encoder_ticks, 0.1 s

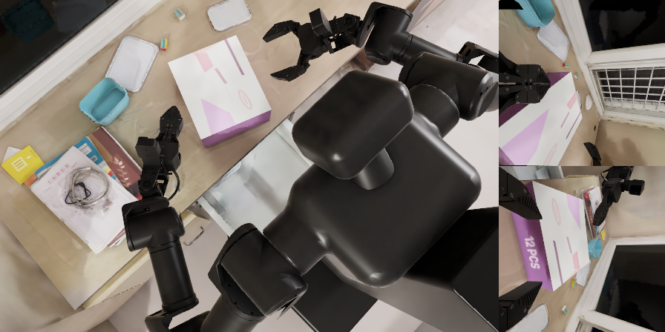R joints 29 -42 -9 -129 -25 23 40, 390 -167 326, 50 74 -45, 83 -56 1, 108. L joints 11 45 -7 -122 32 23 -24, 448 124 335, 62 -70 -37, -75 -66 1, 0. Camera 63 207 1296, 13 -13 -98, -70 -72 0
2375,1572,1942,580,1764,2310,2506,108,2171,2565,1972,663,2416,2312,1775,0

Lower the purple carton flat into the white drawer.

2365,1559,1949,588,1764,2308,2523,108,2132,2561,1952,708,2410,2291,1736,0
